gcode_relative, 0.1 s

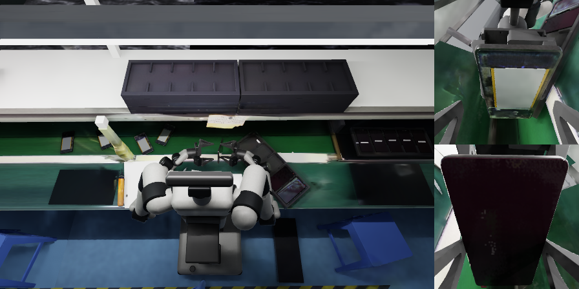R 349 -78 184, 29 94 -18, 58 -2 81, 77. L 332 -23 207, 16 -98 -14, -61 2 -79, 89. Camera -199 -39 1317, 46 -1 -89, -1 -100 1

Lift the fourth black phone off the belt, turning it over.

T1 G91 G1 X-3.2 Y-8.7 Z0.9 A-3.4 B0.6 C-0.3 S63.9
T2 G91 G1 X5.7 Y14.0 Z-2.5 A0.3 B2.3 C2.9 S90.0
